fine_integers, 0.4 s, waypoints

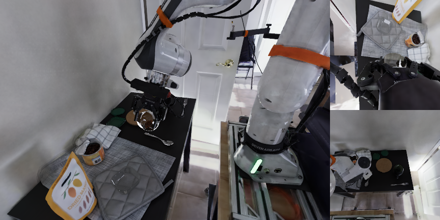R 434 27 144, 22 37 -90, 98 -5 21, 76. Camera 182 498 547, 27 -80 -54, -95 -30 -3
43398,2722,14395,-21031,-20797,-6463,7641

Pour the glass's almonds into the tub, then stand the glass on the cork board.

43703,9985,14881,-21256,-24532,-2699,3642
